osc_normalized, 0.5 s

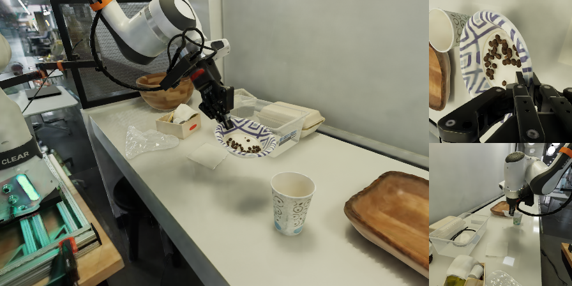R 444 -264 170, 2 -54 -84, -4 84 -54, 10. Camera 36 -701 428, 57 68 -46, 75 -66 -6

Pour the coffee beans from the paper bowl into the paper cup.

[0.062, -0.107, 0.212, 0.226, -0.001, -0.184, 0.77]
